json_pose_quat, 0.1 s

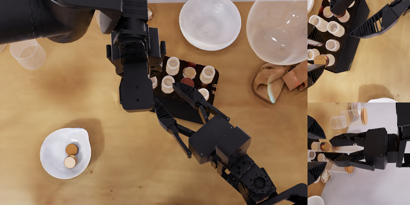R 338 -31 175, 75 64 -18, 65 -76 0, 41. L 399 25 152, 0 -1 -100, -6 100 -1, 38. Camera 149 -4 858, 25 0 -97, 0 -100 0
{"right": {"position": [0.338, -0.031, 0.175], "rotation": [0.223, -0.719, -0.267, -0.602], "gripper": 0.041}, "left": {"position": [0.399, 0.025, 0.152], "rotation": [0.001, -0.028, 1.000, -0.007], "gripper": 0.038}}

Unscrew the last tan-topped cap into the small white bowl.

{"right": {"position": [0.339, -0.022, 0.176], "rotation": [0.223, -0.718, -0.264, -0.604], "gripper": 0.042}, "left": {"position": [0.405, 0.038, 0.152], "rotation": [0.001, 0.045, 0.999, 0.001]}}
